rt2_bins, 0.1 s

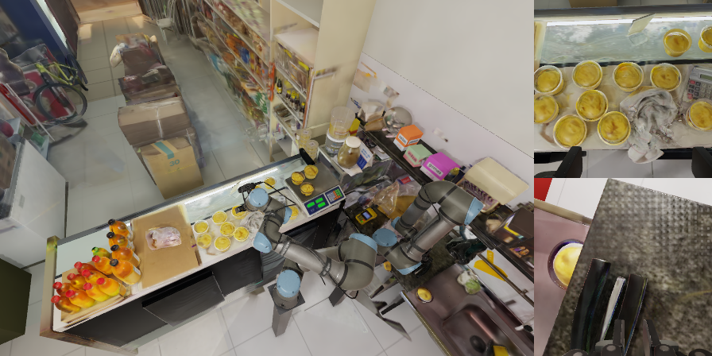R -154 -590 -102, -28 6 -96, 89 38 -23, 19. L 373 364 425, 48 1 -88, 1 -100 -1, 88. Camera -321 567 1529, 58 -26 -77, -41 -91 0

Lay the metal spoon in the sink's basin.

0 132 130 134 136 139 145 201 128 128 128 128 128 128 0
